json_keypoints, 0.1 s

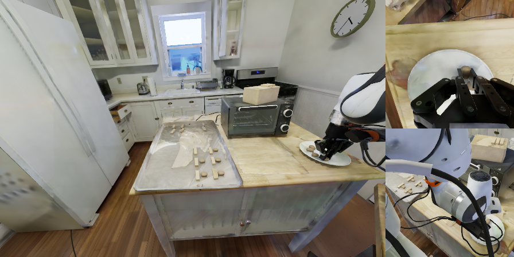R 260 -222 25, 0 0 -100, 64 77 0, 18. Camera 298 483 428, 71 -53 -47, -63 -78 -7
{"arm": {"points": [260.6, -222.1, 144.9, 248.1, -236.5, 25.0, 272.1, -207.4, 24.9]}}

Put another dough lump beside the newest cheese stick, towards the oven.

{"arm": {"points": [260.7, -222.1, 145.0, 253.7, -229.8, 25.0, 266.7, -214.1, 24.9]}}
